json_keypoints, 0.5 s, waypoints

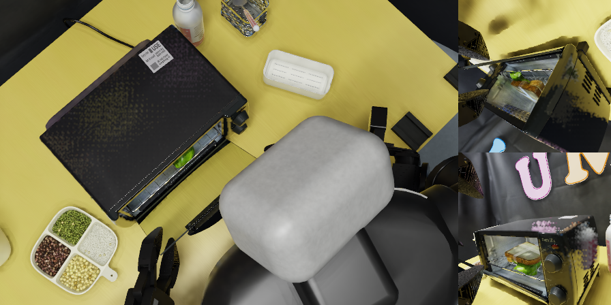R 217 -49 235, 59 78 -20, -23 -7 -97, 92. L 172 184 164, 75 -51 -41, 56 16 81, 43. Camera 92 85 1173, 17 -8 -98, -44 -90 0
{"right": {"points": [146.3, -142.1, 259.3, 230.4, -44.5, 289.7, 204.6, -52.5, 181.0]}, "left": {"points": [81.9, 245.4, 213.6, 189.9, 189.3, 189.6, 154.9, 179.0, 138.5]}}

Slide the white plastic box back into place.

{"right": {"points": [146.1, -142.0, 259.0, 230.3, -44.5, 289.5, 204.4, -52.5, 180.8]}, "left": {"points": [117.0, 254.4, 236.1, 226.7, 198.5, 218.6, 193.6, 188.6, 163.5]}}
